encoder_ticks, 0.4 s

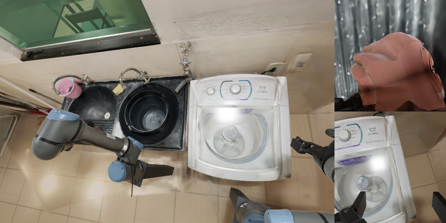R joints -72 -53 -112 -76 83 15, 369 -434 437, 50 2 -87, 0 -100 -2, 87. L joints -8 -116 -118 -40 99 158, 152 862 -25, -17 -4 -98, -96 -23 17, 72. Camera 192 -156 1120, 23 35 -91, 30 -91 -28
1225,1447,777,1180,2989,2219,87,1962,734,707,1596,3176,3849,72

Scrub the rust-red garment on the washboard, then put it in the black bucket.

1225,1447,777,1180,2989,2219,88,1969,738,700,1593,3180,3854,33
